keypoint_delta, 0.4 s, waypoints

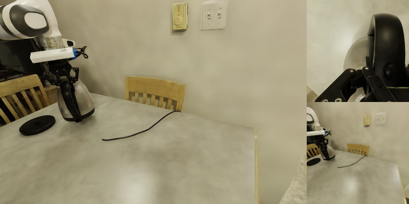R -397 231 624, 0 100 0, -93 0 -37, 39. Camera 444, -3 46 89, 100 7 0

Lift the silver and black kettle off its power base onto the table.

R546514506464500485536499514
